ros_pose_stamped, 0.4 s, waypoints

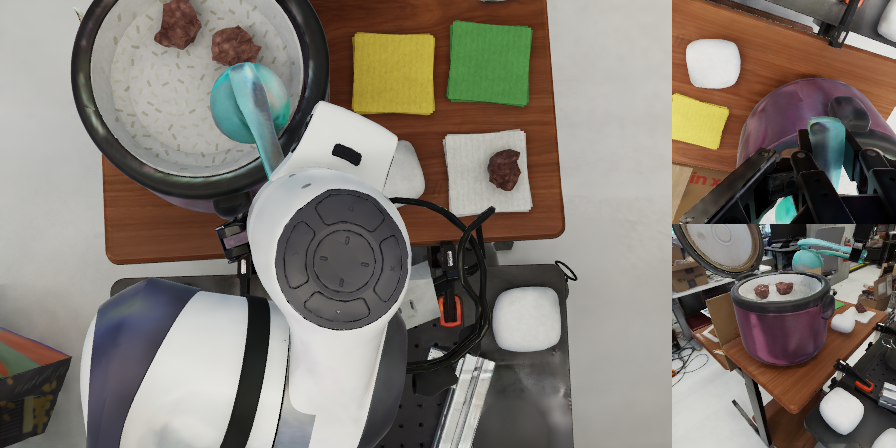R 393 75 276, 16 11 -98, -36 93 5, 25. Camera 328 50 1003, 7 -2 -100, 0 -100 2
pose: {position: {x: 0.3929, y: 0.0750, z: 0.2763}, orientation: {x: -0.180, y: 0.979, z: 0.040, w: 0.089}}
gripper: {position: 0.0250}

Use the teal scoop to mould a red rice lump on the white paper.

pose: {position: {x: 0.4039, y: 0.1564, z: 0.2792}, orientation: {x: -0.106, y: 0.993, z: 0.009, w: 0.057}}
gripper: {position: 0.0001}
